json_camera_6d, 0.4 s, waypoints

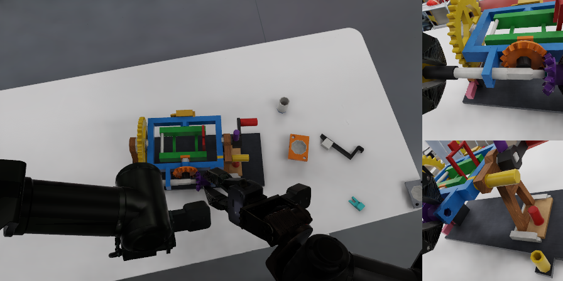R -13 95 979, -59 -23 78, 2 95 30, 22. L -170 102 975, -23 -28 93, 4 95 30, 19. Camera 1099, 0 -37 -93
{"right": {"position": [-0.013, 0.095, 0.979], "rotation": [0.808, -0.194, 0.556, 0.023, 0.954, 0.299], "gripper": 0.022}, "left": {"position": [-0.170, 0.102, 0.975], "rotation": [0.972, -0.110, 0.205, 0.045, 0.953, 0.301], "gripper": 0.019}}

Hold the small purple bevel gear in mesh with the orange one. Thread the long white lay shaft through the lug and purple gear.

{"right": {"position": [-0.013, 0.095, 0.979], "rotation": [0.808, -0.195, 0.556, 0.024, 0.954, 0.300], "gripper": 0.009}, "left": {"position": [-0.159, 0.101, 0.976], "rotation": [0.972, -0.111, 0.205, 0.044, 0.952, 0.303], "gripper": 0.004}}
